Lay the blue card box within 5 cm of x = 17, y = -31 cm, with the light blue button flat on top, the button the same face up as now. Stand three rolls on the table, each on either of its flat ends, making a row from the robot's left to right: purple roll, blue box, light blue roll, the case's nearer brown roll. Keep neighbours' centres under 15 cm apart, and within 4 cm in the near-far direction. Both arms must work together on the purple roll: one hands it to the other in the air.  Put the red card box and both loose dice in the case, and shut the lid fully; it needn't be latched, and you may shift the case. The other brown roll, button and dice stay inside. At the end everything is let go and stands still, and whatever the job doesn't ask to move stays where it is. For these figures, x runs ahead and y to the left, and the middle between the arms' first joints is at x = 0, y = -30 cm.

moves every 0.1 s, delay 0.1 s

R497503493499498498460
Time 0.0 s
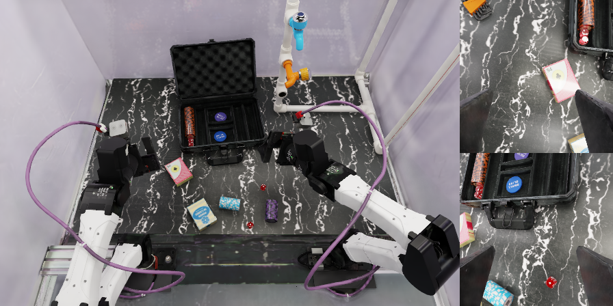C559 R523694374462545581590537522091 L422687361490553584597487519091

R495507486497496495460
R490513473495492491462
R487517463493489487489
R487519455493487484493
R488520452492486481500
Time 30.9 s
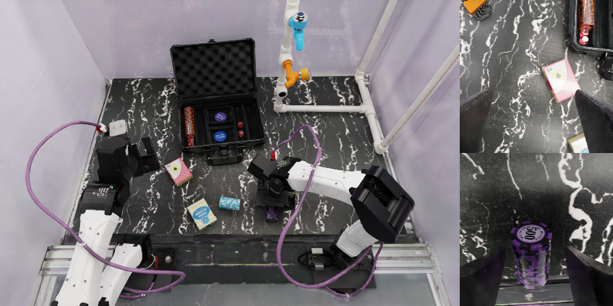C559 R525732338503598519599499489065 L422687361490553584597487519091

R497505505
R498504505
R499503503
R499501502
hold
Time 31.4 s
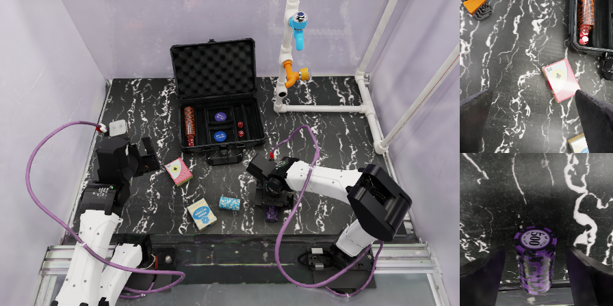C559 R524734339503598519599500489065 L422687361490553584597487519091

hold
hold
hold
R501500500500499499460
R501500500500499499460
R501500500500499499460
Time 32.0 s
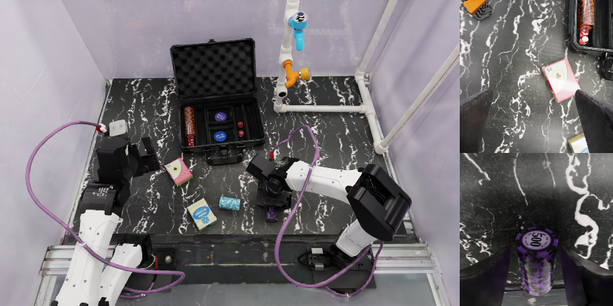C559 R524734339503598519599499489039 L422687361490553584597487519091

R501500500500500500461
R501500500500500500461
R501500500500500500461
R500498501 L509502496501502500475
R499497502 L518503493503504501475
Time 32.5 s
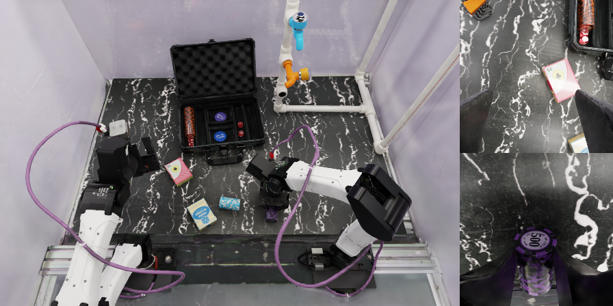C559 R524734339503598519599499489039 L422687361490553584597487519085

R498486502498500500490 L533507486505507502482
R498475502496500500490 L542510481507508502500
R490459504491502501490 L549512478509507502500
R481447506487504504490 L550511478511505502500
R463447510483508505490 L549510479512503502500
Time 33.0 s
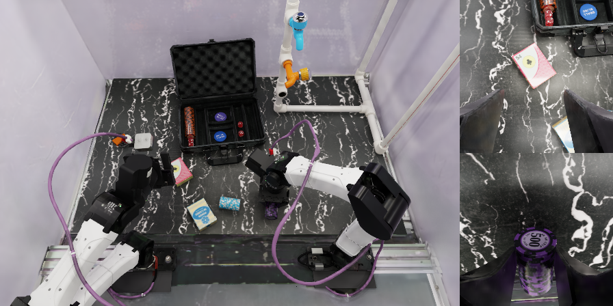C559 R522726343503599516599499487039 L444691352510548587599490494067

R453453511479512505490 L547508481514500501500
R449463508477514504490 L546507484515498501500
R451468506477516504490 L549508485515499500500
R463472500479515503490 L551507485516500499500
R472473497482514503490 L553505484516502497500
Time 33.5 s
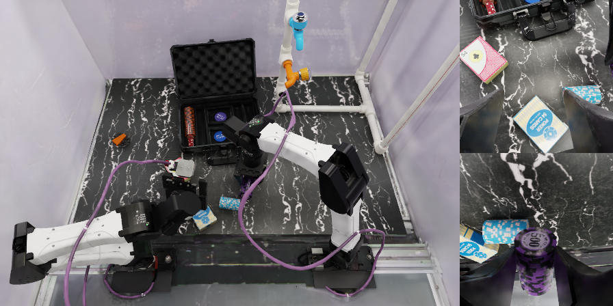C559 R501715353498600498597501476039 L468697341523538589597498476067

R487478491486511502490 L552502485515503496500
R496482487489508501490 L550501485514503496500
R501484486491506501490 L540498489512502495500
R500485488493504501490 L532496491511502496500
R498486491495504502490 L517492497509500496500
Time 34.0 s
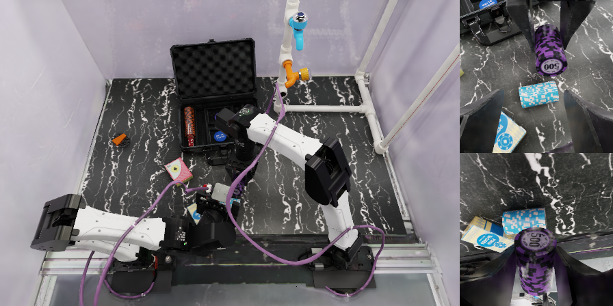C559 R498713353499599490595498470039 L489702334533528590594502465067

R497486493496504503490 L506490501507498497500
R497489494496503503490 L498493502505497499500
R498491496497502502490 L495497502504497501500
R499493497 L495499502504497502500
R500496499 L495499501503498502500
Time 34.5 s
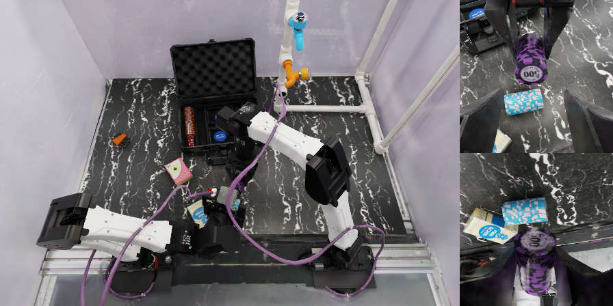C559 R497710351497599486594499467039 L492699334534523591594499465067

L495500501503498502500
L495502501502499502500
L497502501
hold
hold
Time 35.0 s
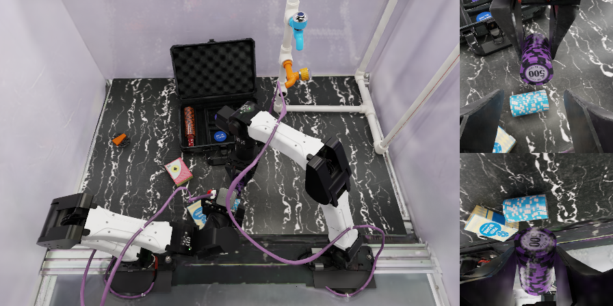C559 R497710351497599485594498467039 L490700334532521592594502467067

hold
L504502506
L507505512
L509508519
L511510520
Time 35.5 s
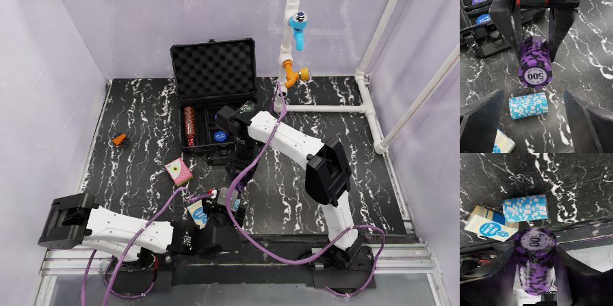C559 R497710351497599485594498467039 L491701337530520593595503469067

L513508518498503499500
L515505513498504498500
L513503509498504498500
L511503507498504498500
L510503507498504499500
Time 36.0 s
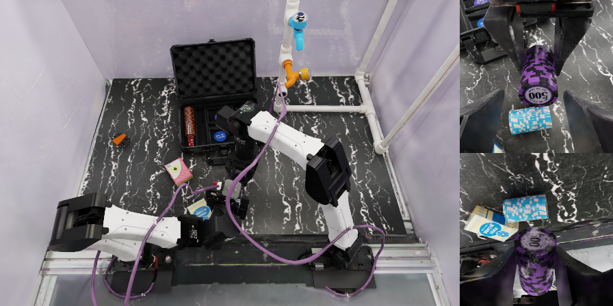C559 R497710351497599485594498467039 L493703342529520593595503469067

L509504508498504499500
L509505508498504499500
L509505508498504499500
L508505506498504499500
L507504504498504499500
